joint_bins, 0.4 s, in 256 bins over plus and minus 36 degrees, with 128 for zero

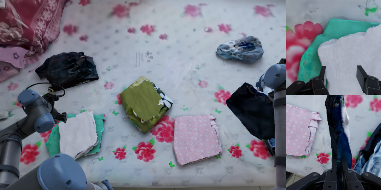R joints -98 -104 -68 -98 90 -36, 564 -522 382, 0 1 -100, 45 -89 0, 9. L joints -47 -98 -114 -58 89 30, 449 535 118, 0 -3 -100, 20 -98 3, 50. Camera 163 22 1062, 48 5 -88, 10 -100 0

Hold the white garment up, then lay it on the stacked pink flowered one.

128 128 128 128 128 128 0 147 147 99 141 131 124 146
